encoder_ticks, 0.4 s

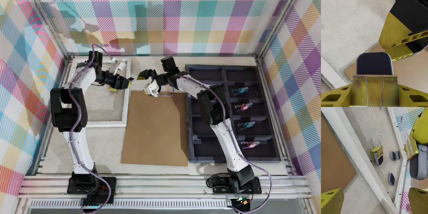R joints 29 147 117 -10 -51 -102, 481 110 86, 5 91 -41, 38 36 85, 68. L joints -1 118 92 -42 44 26, 464 185 125, 26 -69 -68, -65 -65 41, 41. Camera -167 10 960, 51 0 -86, 0 -100 -1
2383,3717,3374,1936,1470,890,68,2042,3387,3094,1574,2543,2345,41

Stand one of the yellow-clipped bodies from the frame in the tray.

2387,3690,3370,1969,1446,906,68,2042,3386,3085,1564,2543,2344,30
